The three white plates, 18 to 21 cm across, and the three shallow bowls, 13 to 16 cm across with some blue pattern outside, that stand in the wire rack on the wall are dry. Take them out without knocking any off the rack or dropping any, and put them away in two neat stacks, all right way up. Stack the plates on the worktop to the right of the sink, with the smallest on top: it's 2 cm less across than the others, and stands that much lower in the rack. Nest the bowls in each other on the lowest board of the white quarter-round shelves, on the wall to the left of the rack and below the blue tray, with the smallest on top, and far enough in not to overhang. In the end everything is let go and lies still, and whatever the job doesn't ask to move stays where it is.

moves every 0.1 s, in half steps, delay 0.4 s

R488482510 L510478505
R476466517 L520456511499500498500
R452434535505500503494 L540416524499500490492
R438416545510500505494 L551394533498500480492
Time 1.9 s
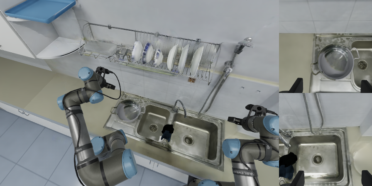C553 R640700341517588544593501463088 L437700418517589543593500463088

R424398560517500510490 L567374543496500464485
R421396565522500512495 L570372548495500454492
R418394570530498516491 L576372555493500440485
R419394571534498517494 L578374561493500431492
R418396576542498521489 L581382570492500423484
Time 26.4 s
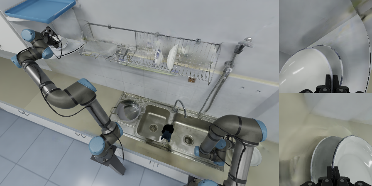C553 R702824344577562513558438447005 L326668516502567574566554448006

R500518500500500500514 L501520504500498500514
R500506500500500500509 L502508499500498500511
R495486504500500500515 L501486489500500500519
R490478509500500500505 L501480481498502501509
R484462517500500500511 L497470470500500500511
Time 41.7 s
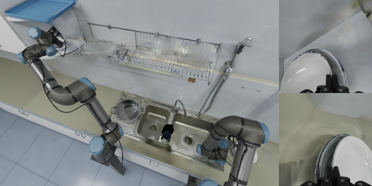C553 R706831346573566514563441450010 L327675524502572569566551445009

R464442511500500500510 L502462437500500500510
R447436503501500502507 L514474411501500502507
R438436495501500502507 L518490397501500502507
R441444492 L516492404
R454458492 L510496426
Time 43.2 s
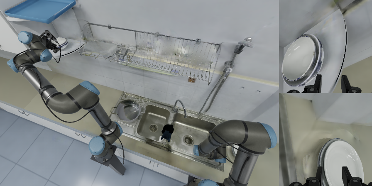C553 R689810346573567514564441450034 L330667497502572569566551445034

hold
hold
hold
hold
hold
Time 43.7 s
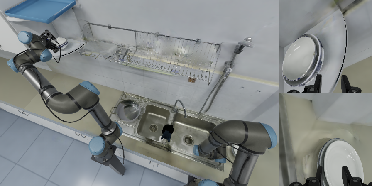C553 R689810346573567514564441450034 L330667497502572569566551445034

hold
hold
hold
hold
hold
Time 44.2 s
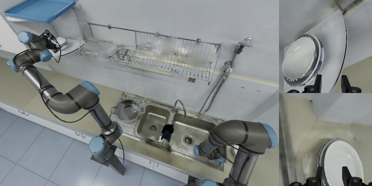C553 R689810346573567514564441450034 L330666497502572569566551445034

done
